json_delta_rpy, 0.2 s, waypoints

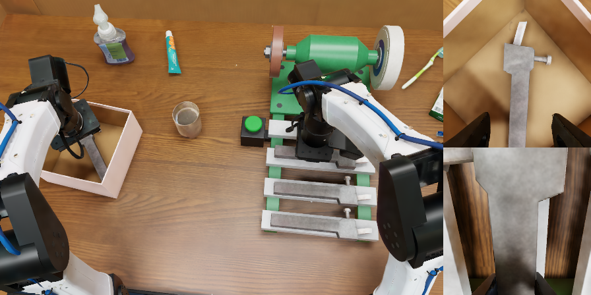R 342 -129 72, 1 -1 -100, -100 7 -1, 24. L 362 380 115, 27 23 -93, 59 -81 -3, 43. Camera -4 2 846, 42 7 -91, 5 -100 -6

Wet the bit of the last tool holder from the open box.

{"right": {"position": {"x": -5.1, "y": -2.3, "z": 1.3}, "rotation": {"roll": -0.9, "pitch": 0.9, "yaw": 0.8}, "grip": 0.00}, "left": {"position": {"x": 4.2, "y": 5.4, "z": 13.7}, "rotation": {"roll": 0.7, "pitch": -4.0, "yaw": -2.9}, "grip": 0.47}}
